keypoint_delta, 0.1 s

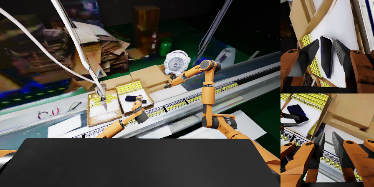R 220 582 529, -38 87 32, 65 0 76, 18. L 10 704 473, 10 76 65, -1 65 -76, 39. Base. Camera 921, 0 79 61, 100 -1 0

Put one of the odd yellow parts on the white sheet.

R500500500498500497503500503 L499492512498516464500523481 B500500500
